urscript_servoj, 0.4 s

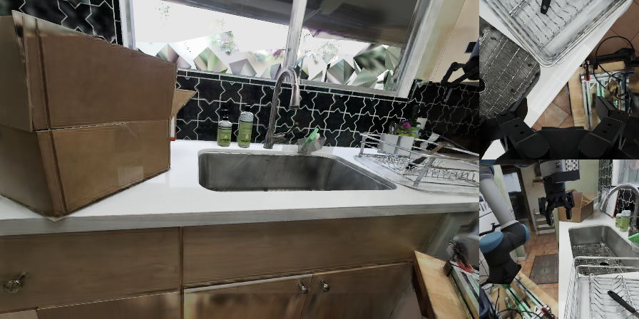R joints -204 -113 117 -96 -91 19, 360 -18 553, 4 -4 -100, -67 -74 0, 85. Camera -173 650 511, 94 -7 -33, -4 -99 10
servoj([-3.5531, -1.9791, 2.0336, -1.6832, -1.5958, 0.3283])
rq_move(0)

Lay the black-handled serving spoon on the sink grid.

servoj([-3.5620, -1.6904, 1.9663, -2.0577, -1.6812, 0.4206])
